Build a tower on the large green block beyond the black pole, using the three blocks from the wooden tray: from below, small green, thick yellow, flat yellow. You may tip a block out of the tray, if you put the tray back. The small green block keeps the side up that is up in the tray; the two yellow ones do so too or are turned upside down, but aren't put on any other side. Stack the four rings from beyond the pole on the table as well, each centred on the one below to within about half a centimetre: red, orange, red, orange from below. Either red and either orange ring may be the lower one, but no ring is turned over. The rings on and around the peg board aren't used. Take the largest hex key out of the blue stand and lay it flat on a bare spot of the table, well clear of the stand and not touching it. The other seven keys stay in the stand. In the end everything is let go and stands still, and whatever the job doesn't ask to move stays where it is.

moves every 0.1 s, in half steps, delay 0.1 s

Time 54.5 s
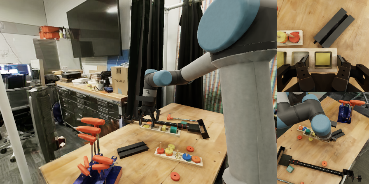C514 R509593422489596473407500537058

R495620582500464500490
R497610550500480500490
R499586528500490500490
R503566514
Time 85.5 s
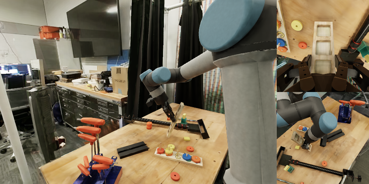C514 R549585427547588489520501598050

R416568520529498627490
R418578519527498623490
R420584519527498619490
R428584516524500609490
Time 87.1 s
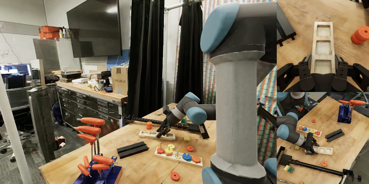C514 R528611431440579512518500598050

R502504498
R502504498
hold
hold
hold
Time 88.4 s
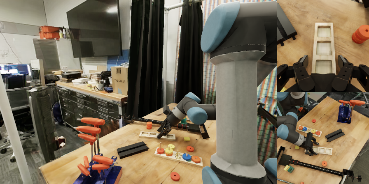C514 R528610430440579511519501598065

R612452478491504449500
R658468468487504426500
R692480459482504412500
R692486459482504412500
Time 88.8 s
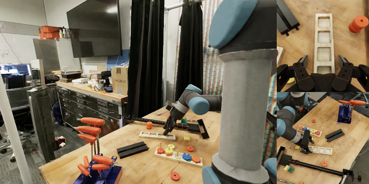C514 R540605428455589508520501598065

R684488461484504416500
R647486469488504433500
R612488478491502449500
R572488486495502465500
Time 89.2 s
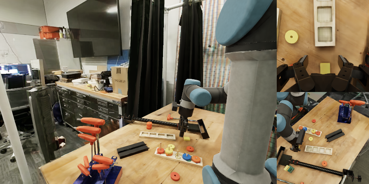C514 R561605423488599501522501597065

R543490494498502480500
R522490500499500488500
R510490503
R504490504
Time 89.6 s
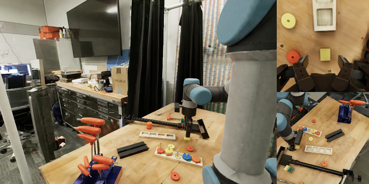C514 R568605421499600499523501597065

R500492504
R498492504
R498494502
R498496502
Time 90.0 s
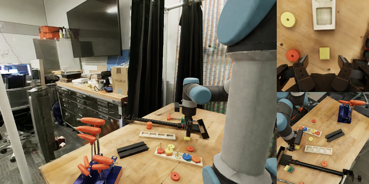C514 R568604422500600499523501597065

hold
hold
hold
hold
R502520500500498502477
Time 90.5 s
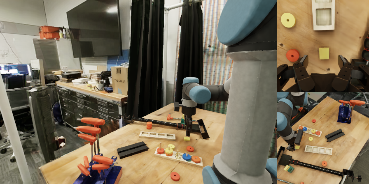C514 R568603422500600500523500597065

R504536504500494502477
R504550502500494502477
R504558502
R504552498500498500489
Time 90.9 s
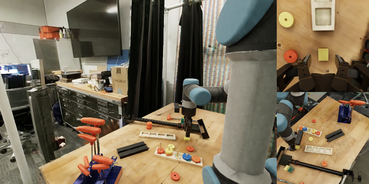C514 R568606423500600500521500598048

R502544498
R502532496
R502522496
R502516496
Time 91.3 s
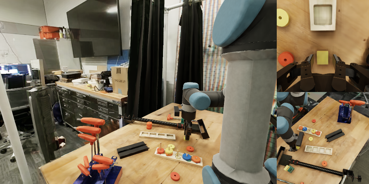C514 R568611423500600501521499598042

R502512496
R502510496
R502508496
R502506496
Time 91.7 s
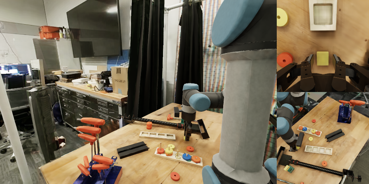C514 R568612423500600501521500598042

R502502498
hold
hold
hold
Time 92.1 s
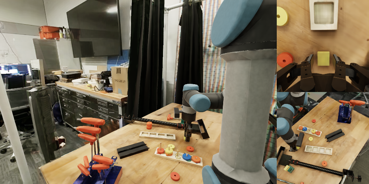C514 R569613422500600500521500598042

hold
R500498500500500500460
R500500500500500500460
R500498500500500500460
hold
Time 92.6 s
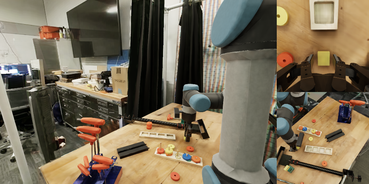C514 R569613422500600500521500598036

R500492502500500500471
R500486502500500500476
R503448512500502500476
R506412525500506500476
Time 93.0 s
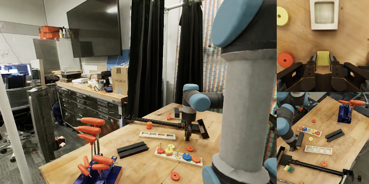C514 R569612422500600499521501598024

R520374568500520500490
R532346609502534500490
R546344655502548500490
R557350688502558500490
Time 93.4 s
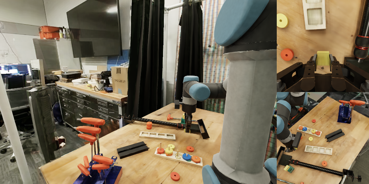C514 R571600429500600499527501596025

R557388688500560500490
R554422680500556500490
R543456644500546500490
R532478611500534500490
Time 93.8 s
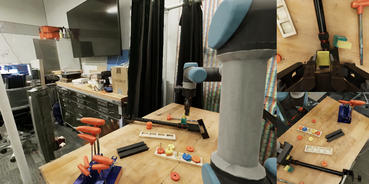C514 R577585450500600500549500587025

R522490572500522500490
R512498543500514500490
R506500523500508500490
R503502512
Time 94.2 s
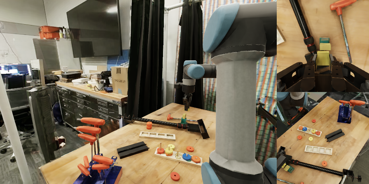C514 R580582461500600500559500581025

R501502506
R502502504
hold
hold
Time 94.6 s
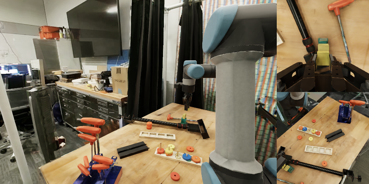C514 R580583462500600500560500580025

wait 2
R491512505
R483524511
R481534512
R481542512
R485540509
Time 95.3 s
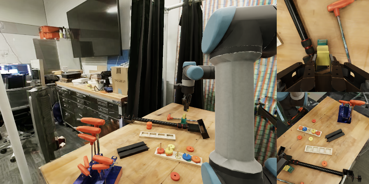C514 R580585463500600500560500580025

R488538503
R492530499
R492524497
R494518497
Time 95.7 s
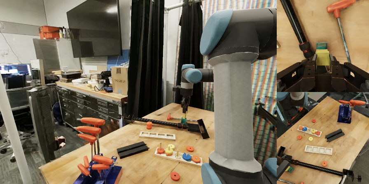C514 R579589464500600500560500580025

R494512495
R494508495
R494506495
R494504495
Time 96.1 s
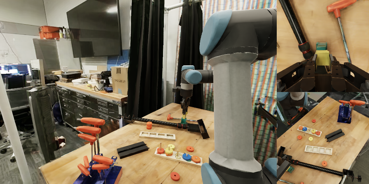C514 R579590464500600500560500580025

R494504495
R496502498
hold
hold
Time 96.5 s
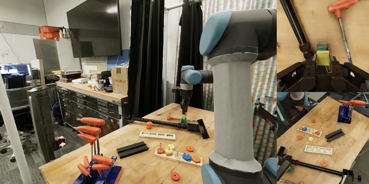C514 R578591464500600500560500580025

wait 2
R500502500500500500540
R500502500500500500540
R500490500500500500540
R500476500500500500540
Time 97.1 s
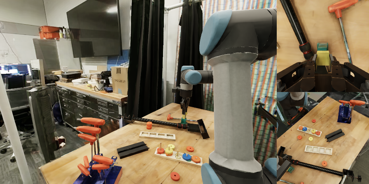C514 R578591464500600500560500580029

R490458495500492502540
R483440492500484504531
R449444481499456508518
R419454468497430512513
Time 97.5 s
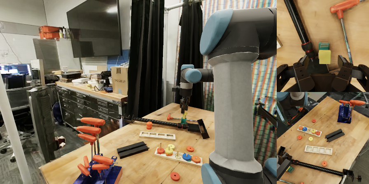C514 R577588463499600499558501582068

R386466455497404516506
R360476445494384520500
R347482440494372522500
R337484435494366524500
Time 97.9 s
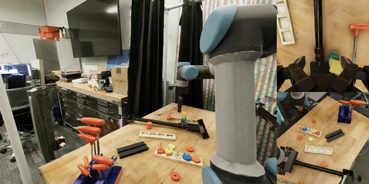C514 R565585458494600495526506596077

R333486435494362526500
R331486432494360526500
R331492432494360526500
R331500432494358526500
